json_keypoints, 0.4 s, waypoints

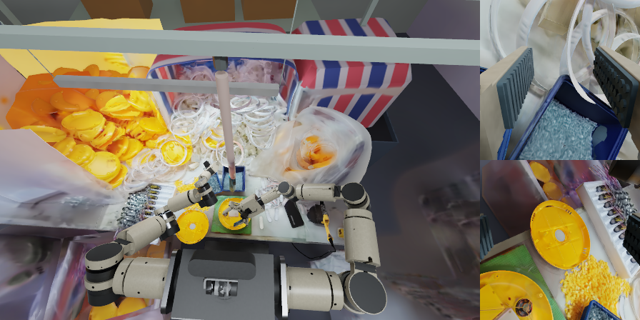R 248 28 242, -34 77 -54, 50 64 58, 76. L 574 140 165, 67 -4 -74, 47 -75 47, 40. Camera 33 -43 1219, 48 3 -88, 6 -100 0
{"right": {"points": [289.5, -63.8, 306.9, 224.3, -2.4, 213.8, 272.5, 58.6, 269.4]}, "left": {"points": [493.6, 144.4, 253.5, 588.4, 117.3, 178.9, 560.6, 162.2, 151.1]}}

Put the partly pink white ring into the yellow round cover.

{"right": {"points": [287.6, -56.9, 303.3, 221.4, 6.5, 212.3, 270.2, 66.3, 268.7]}, "left": {"points": [493.3, 144.6, 253.0, 587.9, 117.4, 178.1, 559.8, 162.4, 150.2]}}
